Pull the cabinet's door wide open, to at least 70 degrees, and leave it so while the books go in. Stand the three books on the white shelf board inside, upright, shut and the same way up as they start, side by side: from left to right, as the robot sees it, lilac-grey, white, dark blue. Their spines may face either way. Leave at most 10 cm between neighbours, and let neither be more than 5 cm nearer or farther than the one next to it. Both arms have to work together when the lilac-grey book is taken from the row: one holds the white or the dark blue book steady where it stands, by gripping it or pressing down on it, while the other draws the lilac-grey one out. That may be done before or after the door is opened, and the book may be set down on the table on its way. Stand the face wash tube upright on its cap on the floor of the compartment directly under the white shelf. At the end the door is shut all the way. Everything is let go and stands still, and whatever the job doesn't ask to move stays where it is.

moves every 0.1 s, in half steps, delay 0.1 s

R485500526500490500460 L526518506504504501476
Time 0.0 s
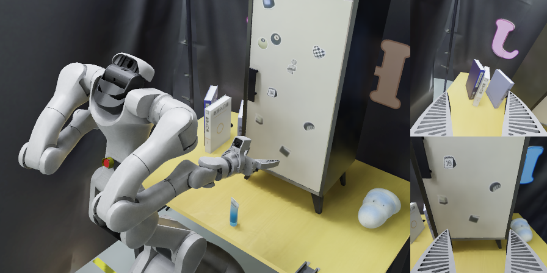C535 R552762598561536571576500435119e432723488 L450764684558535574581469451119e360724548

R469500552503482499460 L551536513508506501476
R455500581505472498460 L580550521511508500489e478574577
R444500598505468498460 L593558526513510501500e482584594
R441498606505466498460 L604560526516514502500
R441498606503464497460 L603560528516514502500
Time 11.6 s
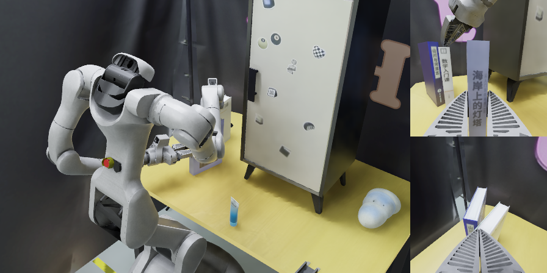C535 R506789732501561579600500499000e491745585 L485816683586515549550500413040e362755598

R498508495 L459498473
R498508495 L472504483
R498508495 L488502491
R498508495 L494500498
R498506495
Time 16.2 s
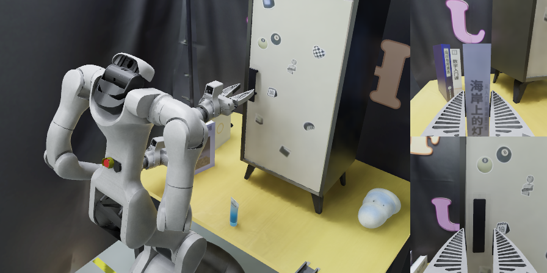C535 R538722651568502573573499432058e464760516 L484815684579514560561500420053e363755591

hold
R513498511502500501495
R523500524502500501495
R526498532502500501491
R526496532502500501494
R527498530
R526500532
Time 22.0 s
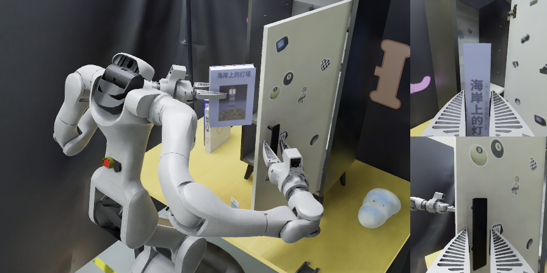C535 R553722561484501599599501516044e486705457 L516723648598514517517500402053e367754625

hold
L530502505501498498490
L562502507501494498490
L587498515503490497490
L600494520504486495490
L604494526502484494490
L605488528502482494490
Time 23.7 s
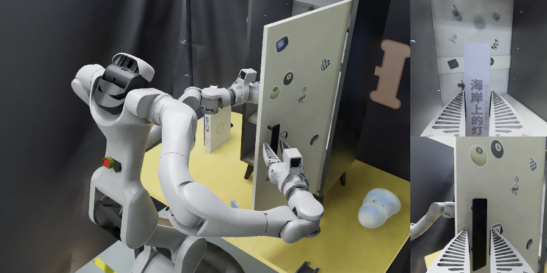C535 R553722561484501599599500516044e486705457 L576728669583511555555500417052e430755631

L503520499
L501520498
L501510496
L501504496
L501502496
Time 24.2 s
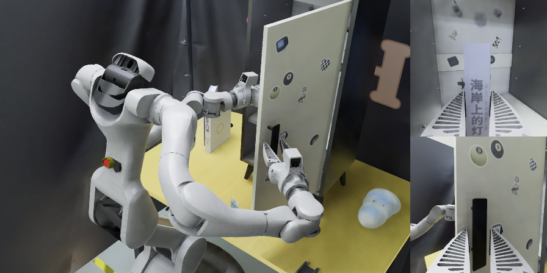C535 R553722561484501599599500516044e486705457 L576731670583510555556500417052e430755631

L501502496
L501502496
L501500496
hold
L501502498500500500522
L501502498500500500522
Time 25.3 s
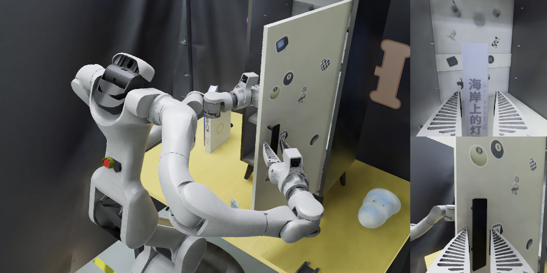C535 R553722561484501599599500516044e486705457 L577731669583510555555500417072e429755630

L472500485
L447500466
L420504447500508500500
L406508439500516500500
L393516443499524502500
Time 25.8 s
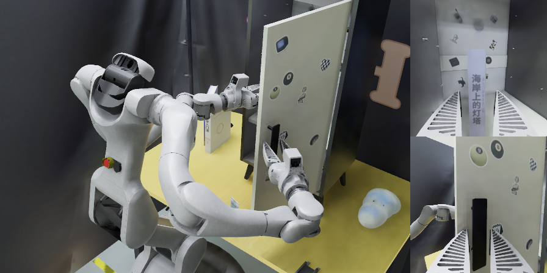C535 R553722561484501599599500516044e486705457 L566729662585509552552499415072e419758629

L387524454500526504500
L383536476500528504500
L381548490500530504500
L382554501500528504500
L385560498500526506500e320430483
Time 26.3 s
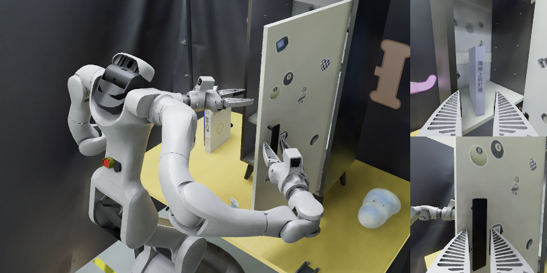C535 R553722561484501599599500516044e486705457 L538734656595510531531499405072e381757631

L396574508500518506482e349430462
L404584516498510506482
L421598536496498505490
L434602547496488505500
L450602562499478504500
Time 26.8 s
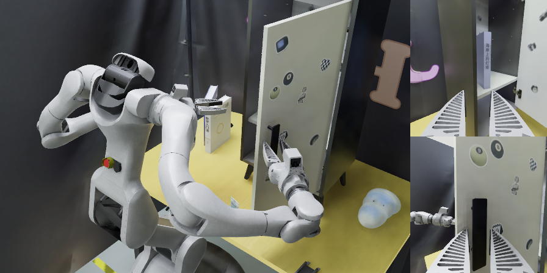C535 R553722561484501599599500516044e486705457 L515750664597512523523500403053e351743624

L460598568499474502500
L467596573498472499500
L468594576498470499500
L468594576498470499500
L470590576500470500500e541538462
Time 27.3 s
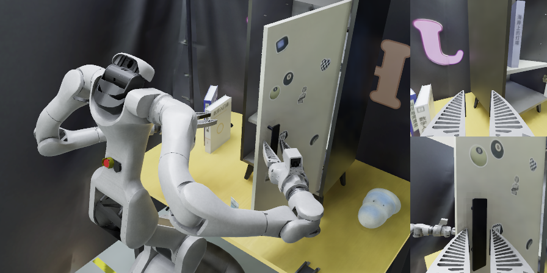C535 R553722561484501599599500516044e486705457 L506775681589514544545500411053e352747615

L470590576500470500500e548540465
L471588574499470497500
L470588576499468497500
L472588577501468498500
L474584571501472498500
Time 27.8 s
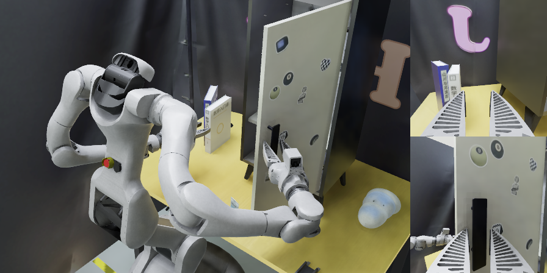C535 R553722561484501599599500516044e486705457 L498798700574514566567500426053e363755609

L477580570501474498500
L483560555500478500500
L490542541500484500500
L498518521501492498500
L502504507
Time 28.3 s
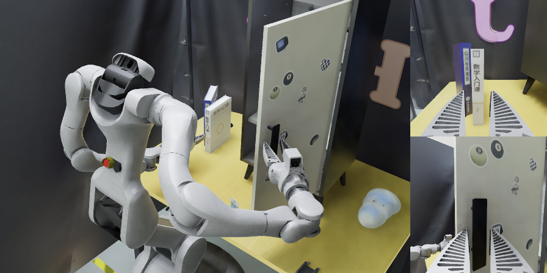C535 R553722561484501599599500516044e486705457 L492815713560514579579500439053e376761611

L504496501
hold
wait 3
L519500523
L538500545
L531498536
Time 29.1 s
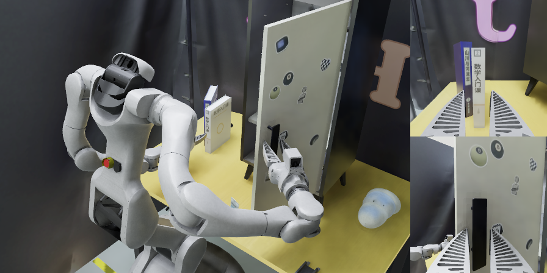C535 R553722561484501599599500516044e486705457 L494815716560513579580500440053e379762613

L530496533
L529502535
L528498532
L524498527
L521500523
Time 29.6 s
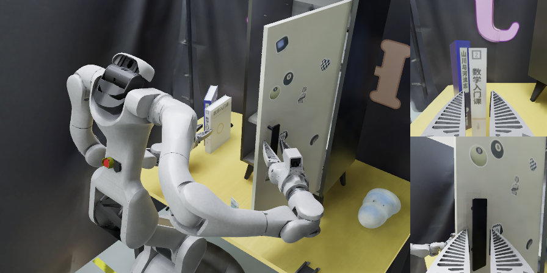C535 R553722561484501599599500516044e486705457 L502815725560513579580501440053e387762620

L518500520
L515500517
L512502513
L511502511
L510500508
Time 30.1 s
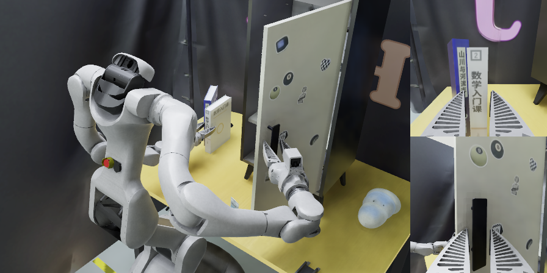C535 R553722561484501599599500516044e486705457 L504815729560513579580501440053e391762623

L510500508
L508500507
L510498508
L507498505
hold
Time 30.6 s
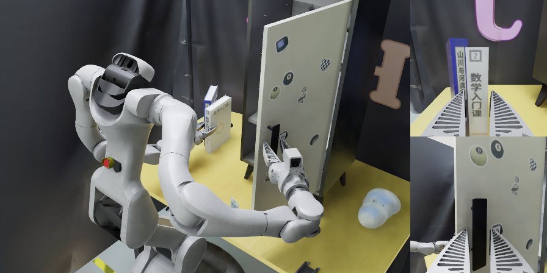C535 R553722561484501599599500516044e486705457 L506815731560513579580501440053e393762625

hold
L500502500498500499460
L500502500498500499460
L500500500500500500460
L500500500500500500460
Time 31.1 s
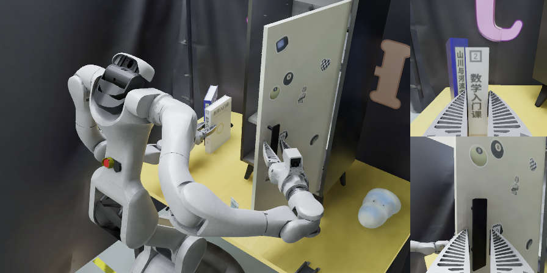C535 R553722561484501599599500516044e486705457 L506815731560513579580500440043e393762625

L500500500500500500460
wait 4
L497492497
L495482491
L505484483
L517486479
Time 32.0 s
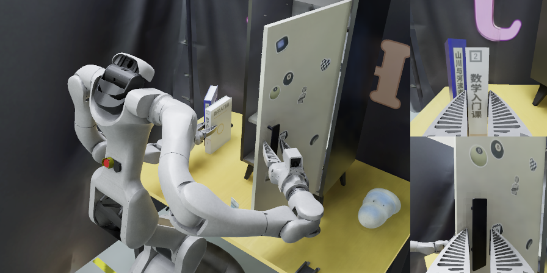C535 R553722561484501599599500516044e486705457 L507814729560514579580500439043e392762623

L520494476
L512496479
L498500484
L493504484
L493502491
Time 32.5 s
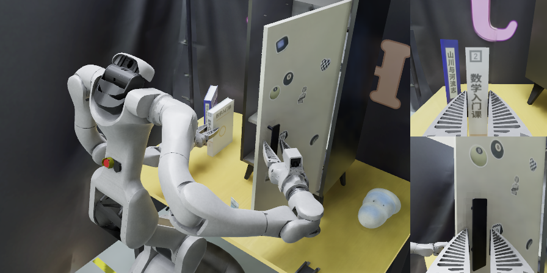C535 R553722561484501599599500516044e486705457 L509814724560514579580500440043e392763621

L497500497
hold
hold
L498500499500500500536
L498500499500500500536
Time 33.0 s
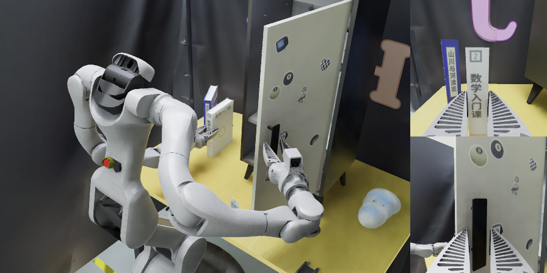C535 R553722561484501599599500516044e486705457 L508815723560513579580500440044e392763621

L498500499500500500533
L500498500500500500508
hold
hold
hold
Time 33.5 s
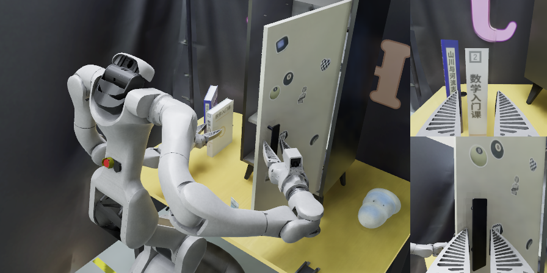C535 R553722561484501599599500516044e486705457 L509814723560513579580500440077e392763621

L509502514
L521502530
L526500532
L524496527
L516494515
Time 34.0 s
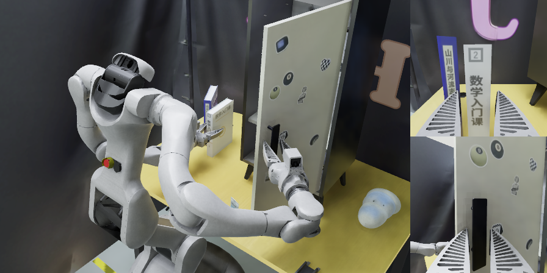C535 R553722561484501599599500516044e486705457 L511815728560514579580500440077e396763624

L508496507
L504498501500502500460
L502498501500502500460
L499498502500500500460
L500500500501500498460
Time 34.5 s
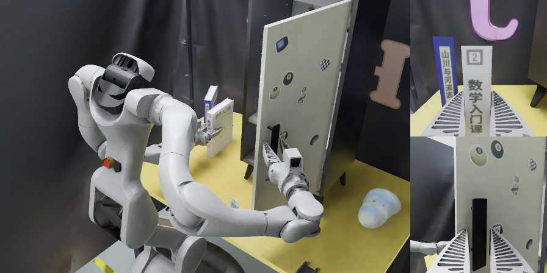C535 R553722561484501599599500516044e486705457 L513815729560514579579500439054e397762626

L500500500500500500460
L502500501500500500460
hold
hold
hold
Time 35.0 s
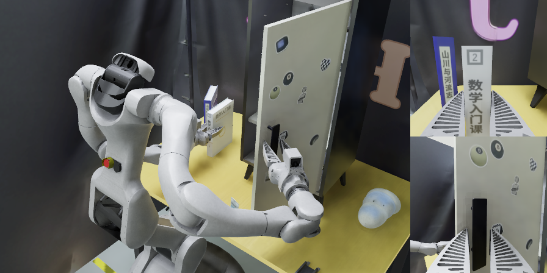C535 R553722561484501599599500516044e486705457 L513815729560513579579500439054e396762625

hold
L485486479
L470474456
L458460438
L455454429500504500490
L458442426500512500490
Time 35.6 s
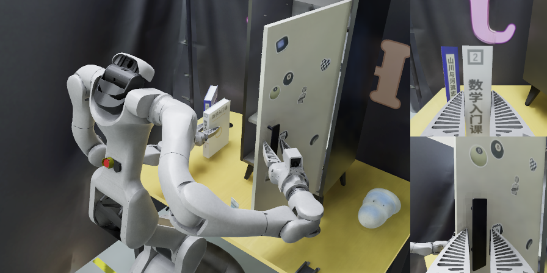C535 R553722561484501599599500516044e486705457 L507808719561514578579500439054e385762617

L461434424502516501490
L465422426502524501490
L470416424500530500490
L472410424502532501490
L475410421502532501490
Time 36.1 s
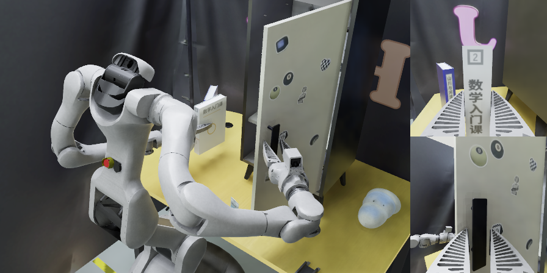C535 R553722561484501599599500516044e486705457 L499792703574514566567500425054e363755609

L475410421502532501490e414438490
L476410420500534500490e420434490
L478410418500534500490
L483412416502532501490
L495412414500530500490
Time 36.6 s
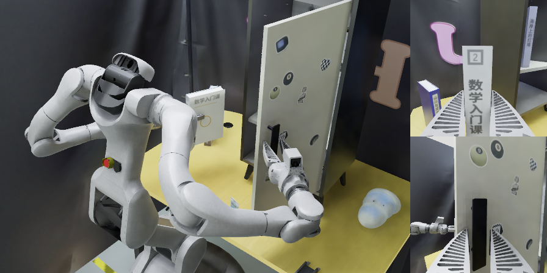C535 R553722561484501599599500516044e486705457 L493769686589514544544500410054e344740609

L506412412500528500490
L523412414500526500490
L534414414500522500490
L549418418501518498490
L560422425503514499490
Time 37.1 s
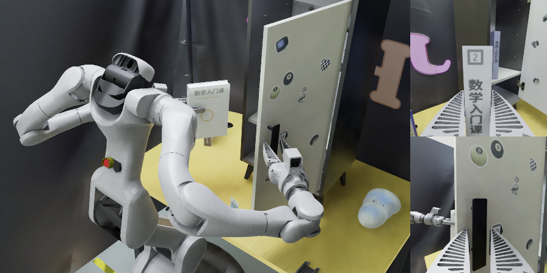C535 R553722561484501599599500516044e486705457 L496749667596515524525499403054e337731612

L574426432503510499490
L581426435503508497490e562556565
L585426441503506497490e587568573
L588424446504502495490
L585422454507502494490
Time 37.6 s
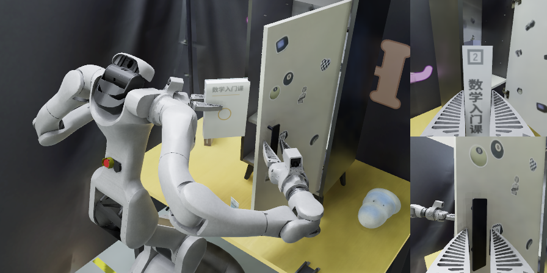C535 R553722561484501599599500516044e486705457 L515737649597516517518498402054e350741626

L580420456507502494490
L564432469504500495490
L547440478504500495490
L525460491
L510476497
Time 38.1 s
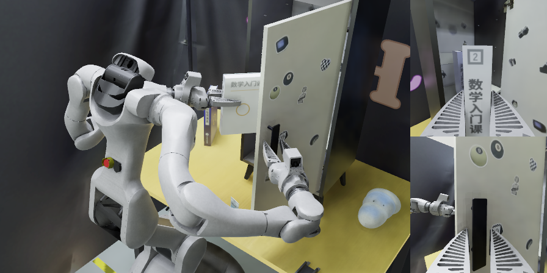C535 R553722561484501599599500516044e486705457 L530726640597515517517500401054e377754637

L502488501e497496507
L500492500
L500492500
L500492500
L500494500
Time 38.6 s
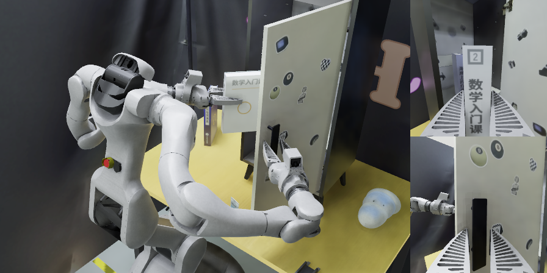C535 R553722561484501599599500516044e486705457 L531724640597515517517500401054e380755638

L501496498
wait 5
L532500502501498498490
L561502503499494497490
L589498514499488497490
L603494517501486496490
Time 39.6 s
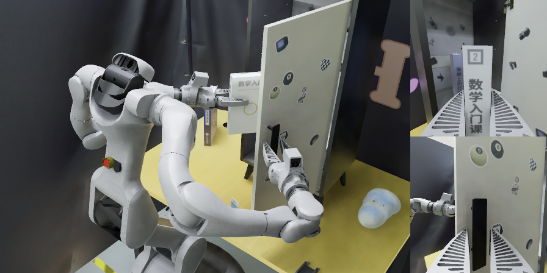C535 R553722561484501599599500516044e486705457 L539725639597514519520500402054e388756639

L609492519501484496490
L609492523501482496490
L610492526500480496490
L608492527499478497490
L603492532501476498490
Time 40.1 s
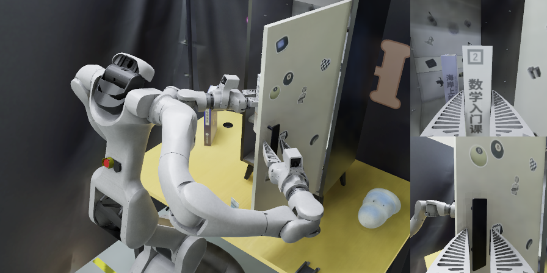C535 R553722561484501599599500516044e486705457 L565726644593512534534500406054e417756638

L601492533501476498490
L592494538500478500490
L585494540498482499490
L570496536501484498490
L559500536501486498490
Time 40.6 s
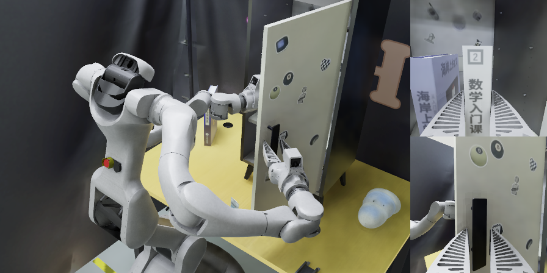C535 R553722561484501599599500516044e486705457 L587727653585512551551500414054e440749632

L534512522500492500490
L514520508
L502522505
L500522500
L500514500
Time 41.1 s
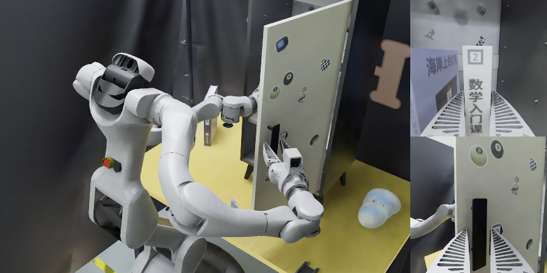C535 R553722561484501599599500516044e486705457 L593730657583512555556499417054e445746631

L500508500
L500504500
L500504500
L500504500
L502504501
L500504500
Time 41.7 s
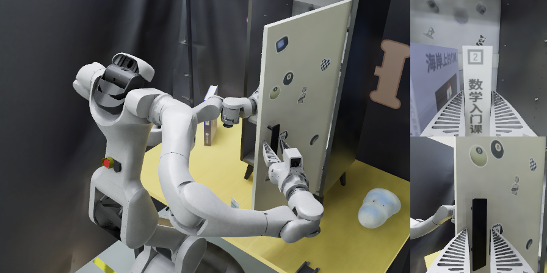C535 R553722561484501599599500516044e486705457 L593731657583511555556499417054e445746631

L500504500
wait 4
L500502500500500500520
L500502500500500500520
L500502500500500500519
L500502500500500500505
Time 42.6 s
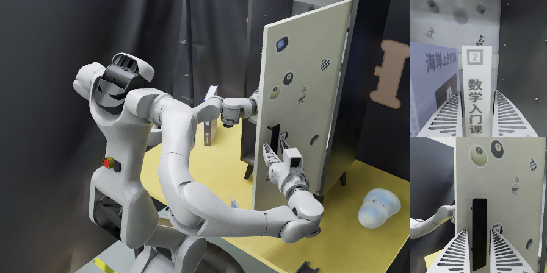C535 R553722561484501599599500516045e486705457 L593731657583511555556499417070e445746630

hold
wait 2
L474500483
L451500466
L425502451500508500500
L410504445499516502500
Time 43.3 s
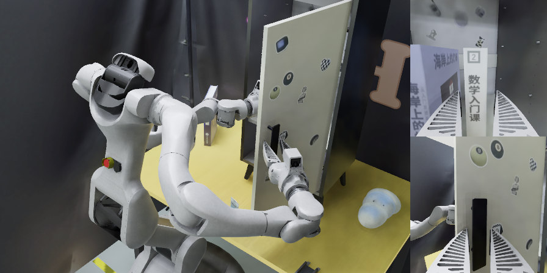C535 R553722561484501599599500516045e486705457 L587730652583511554555499416072e439750629

L397514451499520502500
L391518459501520503500e383546502
L386530490501516503500e371536505
L384538517499510504500
L388542529499510504500
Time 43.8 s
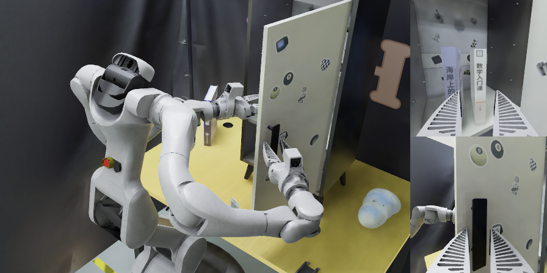C535 R553722561484501599599500516045e486705457 L562732644591511541541500409072e413759631

L390542530500510504500
L388542533500508504500
L390542530499508504500
L395548532499506504500
L400554536
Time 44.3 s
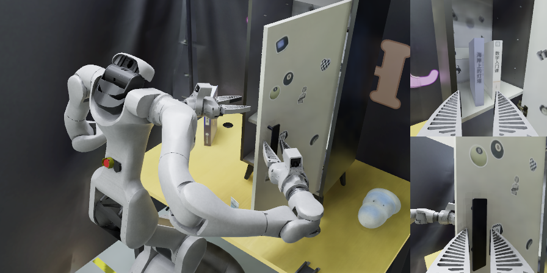C535 R553722561484501599599500516045e486705457 L535740654593512535535500406072e377754635

L406564543498498506500e381444464
L413570546498492506500e404452454
L424578556497486503509
L431580565497482503509
L445582575497474503506
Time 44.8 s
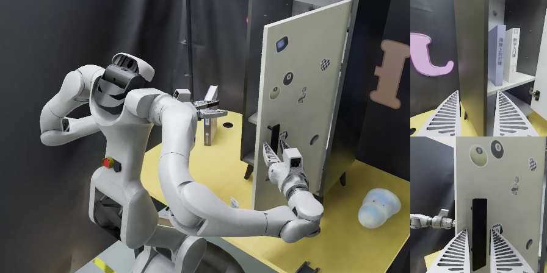C535 R553722561484501599599500516045e486705457 L515754668590514541541500409077e353744628

L456580579499470502500
L467578584498466499500
L475578587498462499500e548552454
L481574591499460497500e566558457
L486572591499460497500
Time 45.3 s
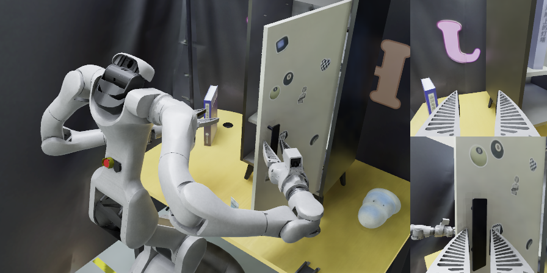C535 R553722561484501599599500516045e486705457 L505775688575516564564501423080e357750619

L488572592501460498500
L488572592501462498500
L488572592499462497500
L488570592499460497500
L491566584499462497500
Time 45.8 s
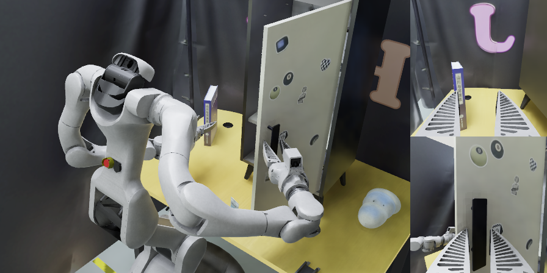C535 R553722561484501599599500516045e486705457 L500795710550516585586501449080e377760615

L492562581501464496500
L497546563501472496500
L500532549501480498500e581504508
L499510530501488498500e546502499
L506504507
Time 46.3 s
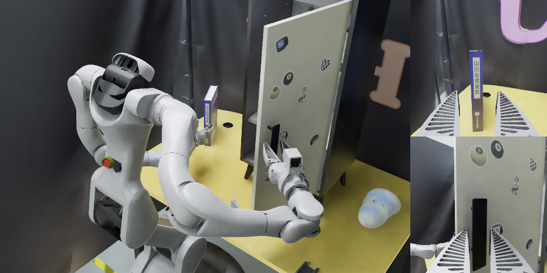C535 R553722561484501599599500516045e486705457 L498809725528515595596501471080e399764618

L504496501
L499496502
L499496502
L499496502
hold
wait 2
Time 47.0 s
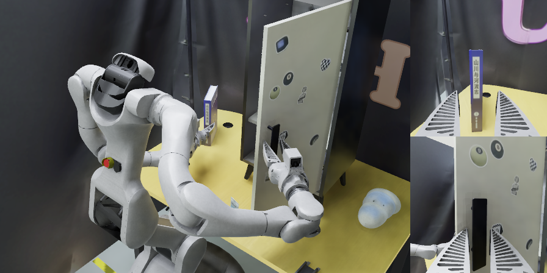C535 R553722561484501599599500516045e486705457 L498809725527515595596500472080e401764618

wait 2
L507500526
L514500551
L519502566
L522500571
L520496570
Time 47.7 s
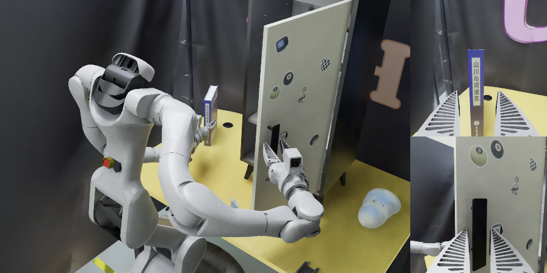C535 R553722561484501599599500516045e486705457 L501809735527515595596501472080e406762624

L517494567
L516496562
L516498562
L513496550
L511496539
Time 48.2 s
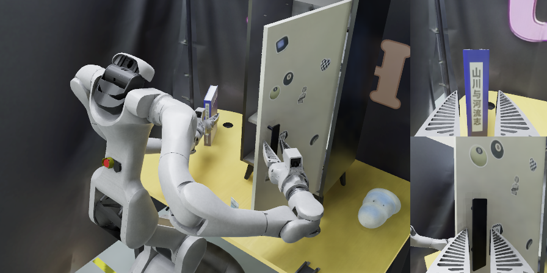C535 R553722561484501599599500516045e486705457 L505809750527515595596501472080e414759634

L505498521
L501500509
L499502502498498499460
L497502501498498499460
L497504501498500499460
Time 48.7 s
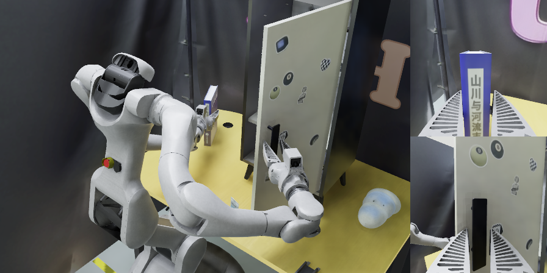C535 R553722561484501599599500516045e486705457 L506808754527515595596500473059e416757638

L498504499498500499460
L500502500500500500460
L500502500500500500460
hold
hold
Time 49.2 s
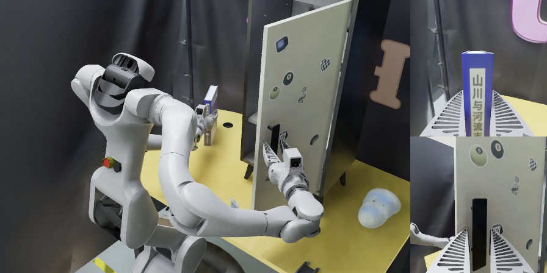C535 R553722561484501599599500516045e486705457 L506808754527515595596500473055e416757637

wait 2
L496488471
L492472443
L488456420500504500490
L486448415
L479438410502516501490
